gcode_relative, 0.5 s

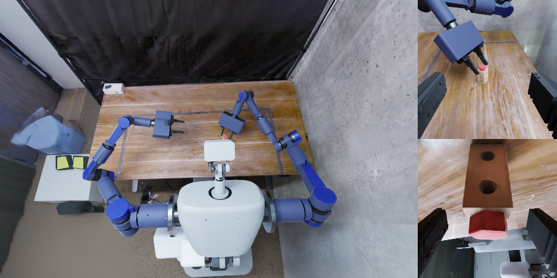R 469 -80 72, -53 32 -78, -52 -85 0, 54. L 458 182 252, -5 -96 -26, -100 6 0, 55. Camera -22 38 1186, 39 0 -92, -4 -100 -1

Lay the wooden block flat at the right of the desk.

T1 G91 G1 X-6.1 Y2.6 Z-20.8 A0.2 B-0.2 C-0.2 S43.8
T2 G91 G1 X0.0 Y0.0 Z0.0 A0.0 B0.0 C0.0 S55.5
